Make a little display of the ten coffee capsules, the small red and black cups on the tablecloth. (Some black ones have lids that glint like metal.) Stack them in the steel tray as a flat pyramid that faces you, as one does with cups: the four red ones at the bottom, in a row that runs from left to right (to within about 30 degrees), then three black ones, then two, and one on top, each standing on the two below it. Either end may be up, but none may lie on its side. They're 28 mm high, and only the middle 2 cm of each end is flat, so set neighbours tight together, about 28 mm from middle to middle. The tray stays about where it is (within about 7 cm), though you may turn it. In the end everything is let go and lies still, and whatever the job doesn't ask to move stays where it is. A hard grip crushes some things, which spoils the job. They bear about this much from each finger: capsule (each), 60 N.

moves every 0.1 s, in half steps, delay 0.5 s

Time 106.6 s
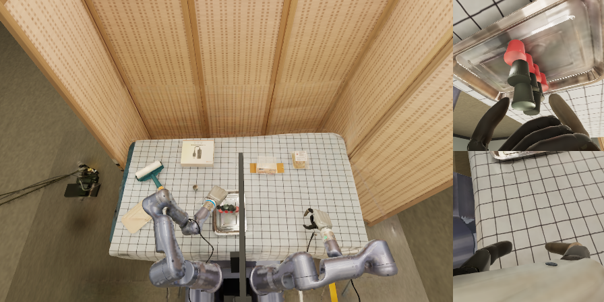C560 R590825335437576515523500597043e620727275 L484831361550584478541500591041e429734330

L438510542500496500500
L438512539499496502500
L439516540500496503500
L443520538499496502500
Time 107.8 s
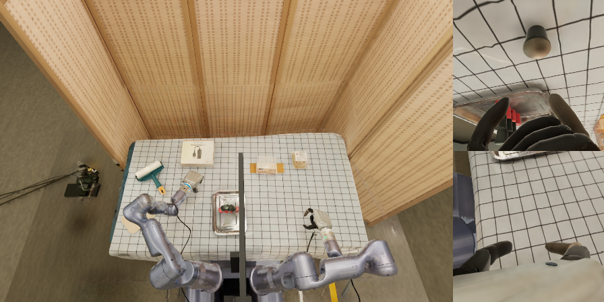C560 R590825335437576515523500597043e620727275 L452836384551584483532500595041e414732324

L492510504
L491510506500498500500
L494512505
L495508504
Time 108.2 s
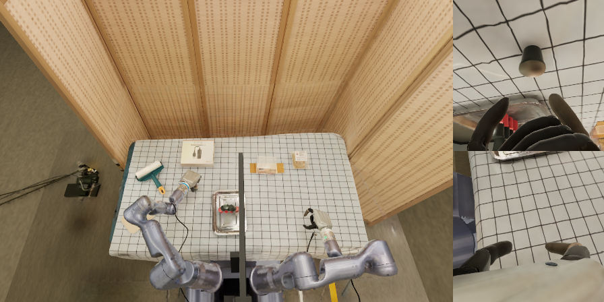C560 R590825335437576515523500597043e620727275 L448839387551584483531500595041e413736323

L497504500
hold
hold
hold
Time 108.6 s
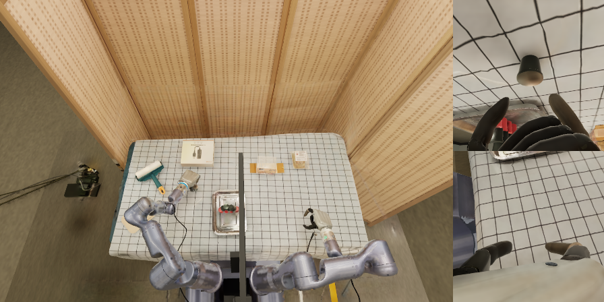C560 R590825335437576515523500597043e620727275 L447841388551585484531500595041e413738323

L500518500
L500534500
L501540496
L502536497
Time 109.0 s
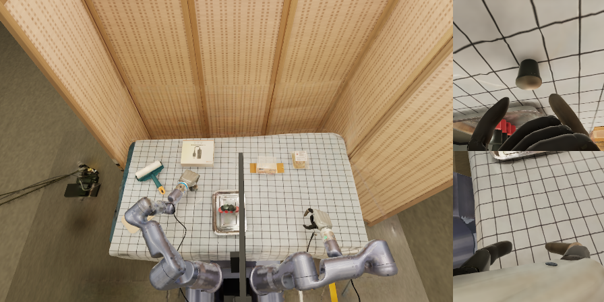C560 R590825335437576515523500597043e620727275 L446842389551585484531500595041e413739322

L501526498498500499494
L501520496498500499494
L498510499500500500487
L501506498500500500489
L500502500502500501478
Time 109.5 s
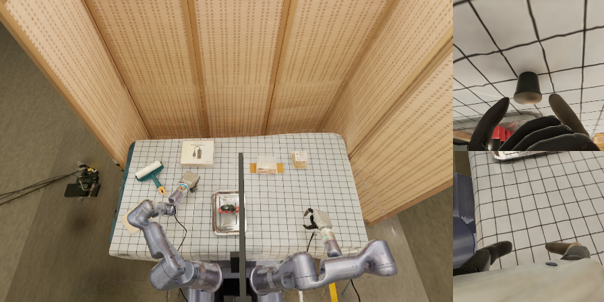C560 R590825335437576515523500597043e620727275 L446847389551584484530500595041e414744322

L500500500500500500484
L498500499500500500492
L498500499500500500492
L497500500500500500492
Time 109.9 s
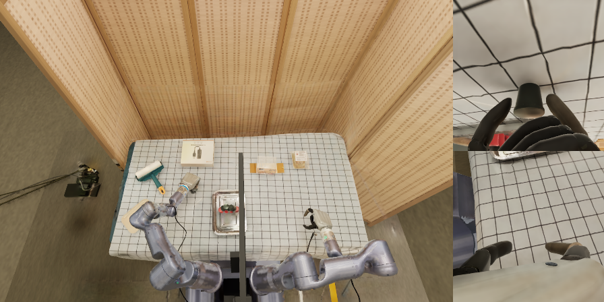C560 R590825335437576515523500597043e620727275 L446851388552584484530500595033e415747321

L500494500
L499488502
L503464500
L507444497
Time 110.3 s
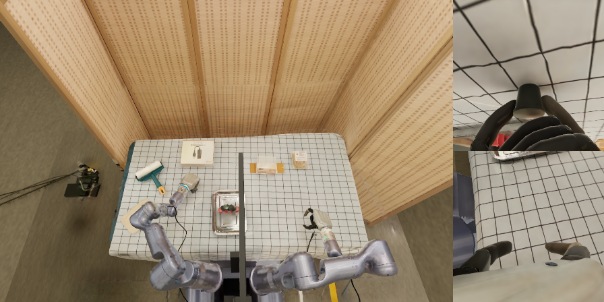C560 R590825335437576515523500597043e620727275 L446851388552584484530500595024e415747321

L519416494502504501490
L529402486502506501490
L547402475501508498490
L558410463501510498490
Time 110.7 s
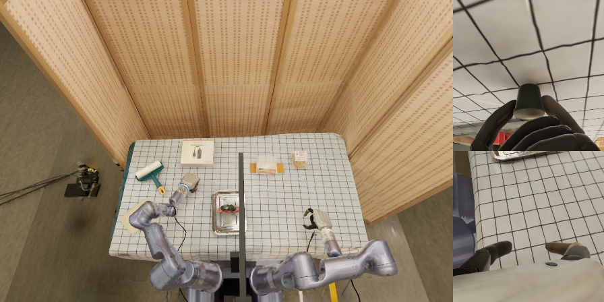C560 R590825335437576515523500597043e620727275 L446849388552584483530500595024e414745322

L563436459501510498490
L559458466501508498490
L555472463500508500490
L538480478
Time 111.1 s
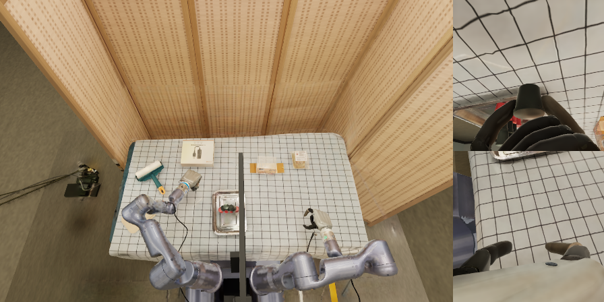C560 R590825335437576515523500597043e620727275 L451833385550584481534501594024e413730323

L539486476500504500490
L548490468500506500490
L565490458500510497490
L544494472500506497490
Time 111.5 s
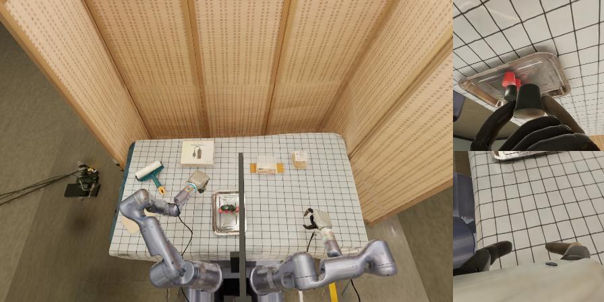C560 R590825335437576515523500597043e620727275 L463822376549584478541500591024e416719324

L544498472500506500490
L553502467500508500490
L562504458498510499490e528518515
L544502472501506498490
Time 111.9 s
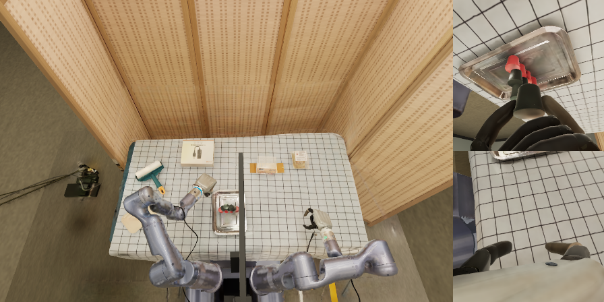C560 R590825335437576515523500597043e620727275 L472819370548584476545500589023e421717326

L536502477501504498490
L531506480500504500490
L531506480498506499490
L525504486
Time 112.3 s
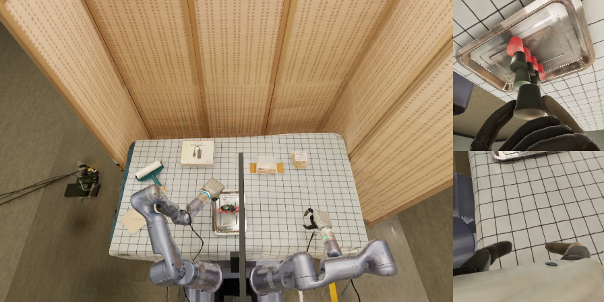C560 R590825335437576515523500597043e620727275 L482819363546584473550500587023e426718328

L520502489
L517502490500502500490
L514502490
L515502489501504498490
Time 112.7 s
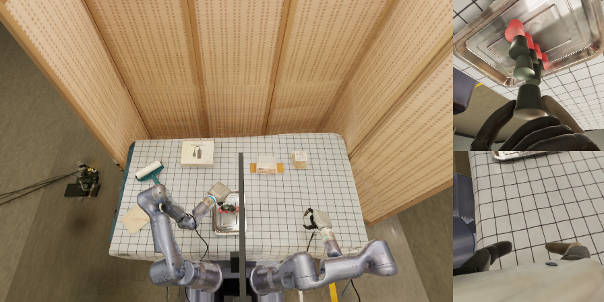C560 R590825335437576515523500597043e620727275 L488820359546584472553500585023e430721330

L516502492
L513504492
L508502496
L504500498
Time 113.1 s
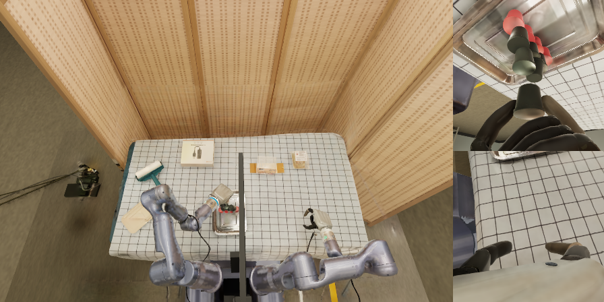C560 R590825335437576515523500597043e620727275 L492821357545584471554500584023e432723331

hold
hold
hold
hold
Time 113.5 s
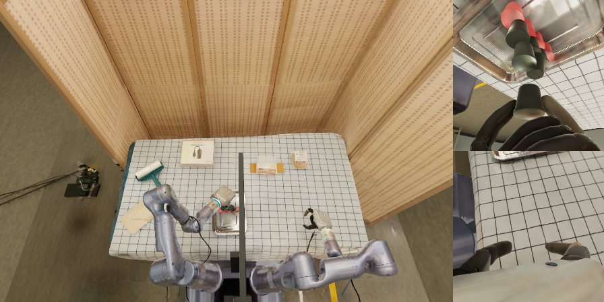C560 R590825335437576515523500597043e620727275 L494822355545584470555500583023e433725331

L503510500
L503520500
L500522500
L497518500499500502506
L497516500
L498516499
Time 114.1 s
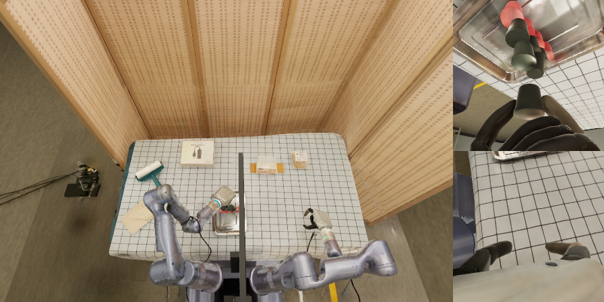C560 R590825335437576515523500597043e620727275 L494822355545584470555500583023e434725331

L498514499
L500512500
L500512500
L500508500500500500514
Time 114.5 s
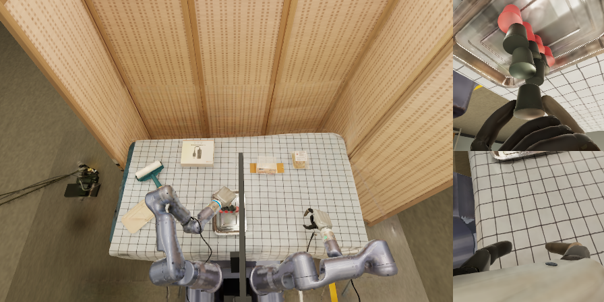C560 R590825335437576515523500597043e620727275 L494826355545584470556500583023e434728332

L499504502
L499502502501500498496
L497502500498500499495
L497502500498498499504
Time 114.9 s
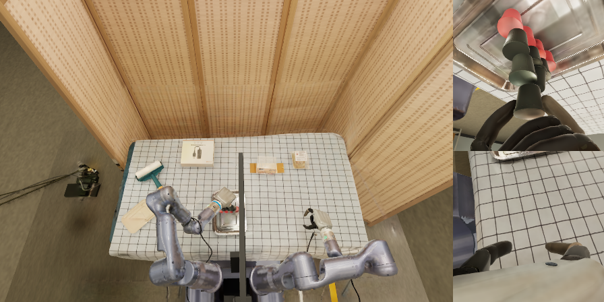C560 R590825335437576515523500597043e620727275 L494828355544584470556500583023e435730332

L499500502500498500505
L502500501500500500521
L501500498500500500521
L500500500500500500513
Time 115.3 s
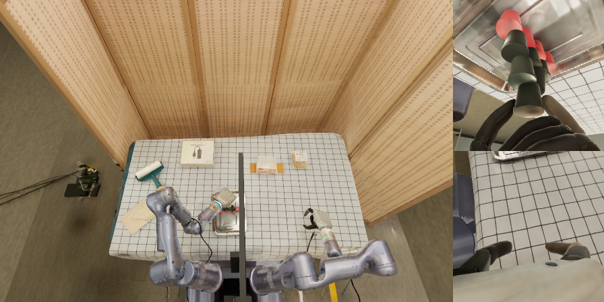C560 R590825335437576515523500597043e620727275 L495829355545584470556500583026e435732332

L500498500500500500505
hold
hold
hold
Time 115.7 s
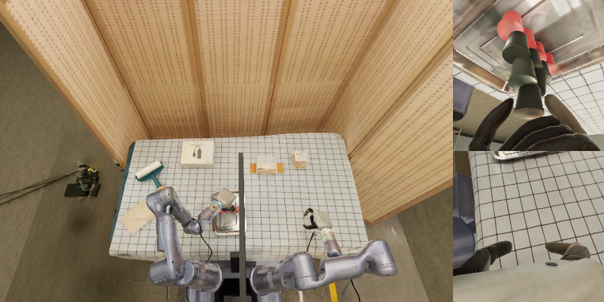C560 R590825335437576515523500597043e620727275 L494829355545584470555500583036e435732332

hold
L500490500
L500478500
L479476512505504503500
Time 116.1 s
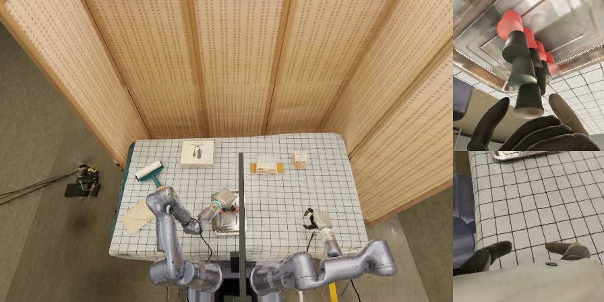C560 R590825335437576515523500597043e620727275 L494829355545584470556500583041e434731332

L456480520507506507500
L437488526506506512500
L433490526506508512500
L435492525507508510500
L434494527509508511500
L433496526509508511500
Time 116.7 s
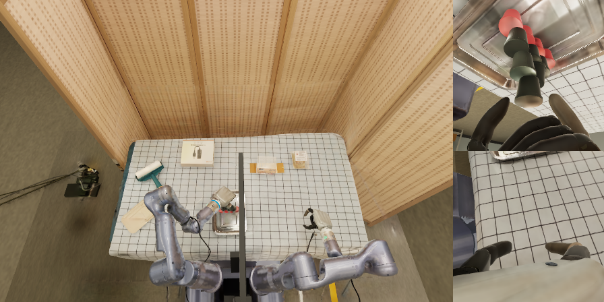C560 R590825335437576515523500597043e620727275 L492825356543585471557499582041e433727331

L429496528509508511500
L454498516504504508500
L454498516504504508500
L443498521507508507500
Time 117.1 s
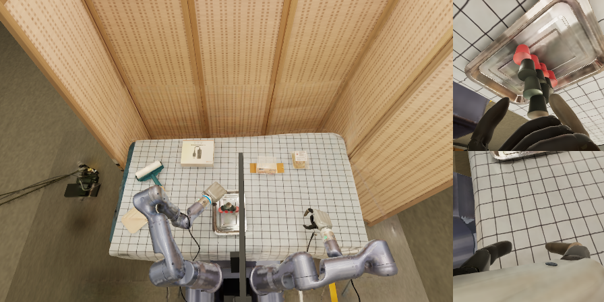C560 R590825335437576515523500597043e620727275 L480823361535590473561500579041e425721328

L425498530509508511500
L452500515504506508500
L455498515505506506500
L443498521507508507500
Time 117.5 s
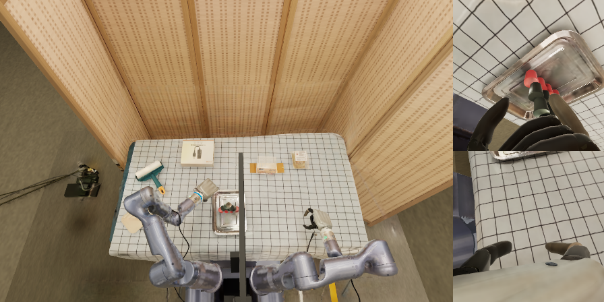C560 R590825335437576515523500597043e620727275 L468822366528593476565500576041e420718325

L433500526507506510500
L454500516506506509500
L463502511505504506500
L466502510504504505500
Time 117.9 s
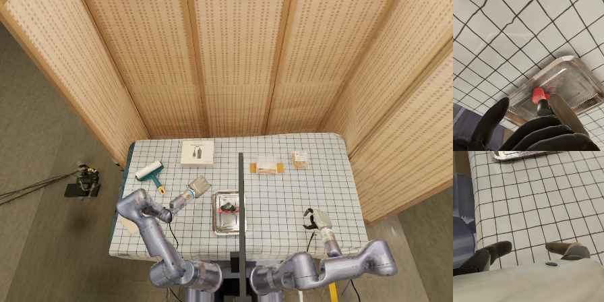C560 R590825335437576515523500597043e620727275 L458821371522595480568499573041e415716322

L467502508504504505500
L474500509504504505500
L478500507
L482500504503502502500
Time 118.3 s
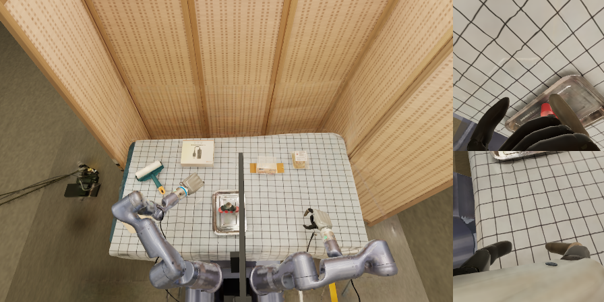C560 R590825335437576515523500597044e620727275 L448821375517597484571500570041e411716320

L482502504
L483502503
L485502504500502503500
L486502502
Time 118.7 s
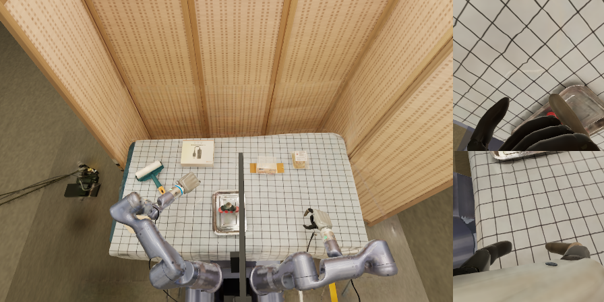C560 R590825335437576515523500597044e620727275 L443821377514598486573500568041e410716319

L490502500
L497502498
hold
hold
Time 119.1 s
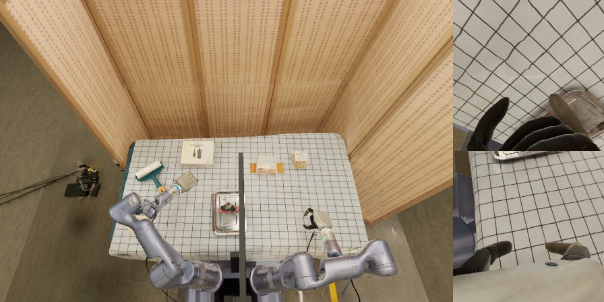C560 R590825335437576515523500597044e620727275 L440820378512598487574499568041e409717319

hold
hold
hold
hold
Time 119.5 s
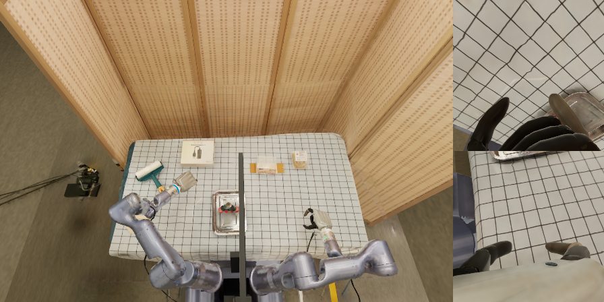C560 R590825335437576515523500597044e620727275 L439821379512599487574500567041e409717319

hold
hold
hold
hold
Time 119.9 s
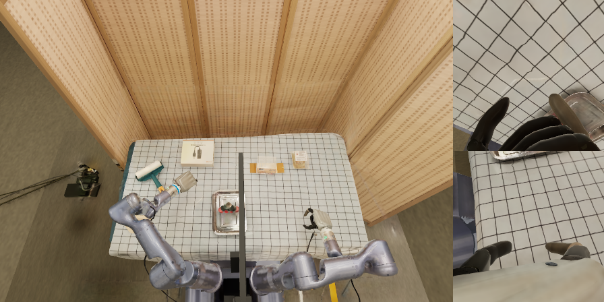C560 R590825335437576515523500597044e620727275 L439821379512599487574500567042e409717319

hold
hold
hold
hold
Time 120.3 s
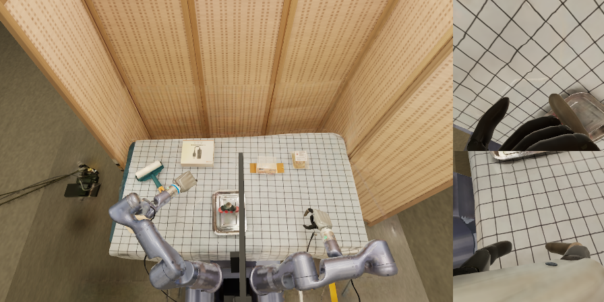C560 R590825335437576515523500597044e620727275 L439821378511599487574500567042e409717319

done
